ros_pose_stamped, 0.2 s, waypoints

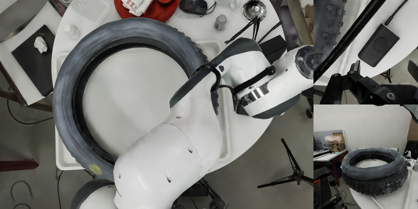R 589 -377 174, 1 2 -100, 43 -90 -1, 83. Camera 459 -137 1045, 9 9 -99, 1 -100 -9
pose: {position: {x: 0.5889, y: -0.3767, z: 0.1744}, orientation: {x: -0.975, y: -0.221, z: -0.006, w: 0.008}}
gripper: {position: 0.0830}

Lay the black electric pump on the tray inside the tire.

pose: {position: {x: 0.5926, y: -0.3837, z: 0.1523}, orientation: {x: -0.996, y: -0.091, z: 0.005, w: 0.008}}
